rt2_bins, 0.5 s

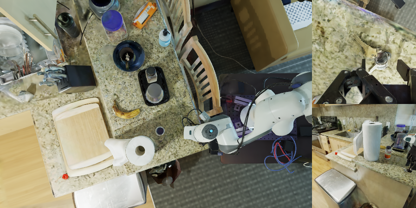R 403 122 24, 8 3 -100, -65 76 -3, 59. Camera 620 136 1557, 0 -12 -99, -100 -1 1

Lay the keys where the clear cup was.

0 126 127 190 128 128 128 80
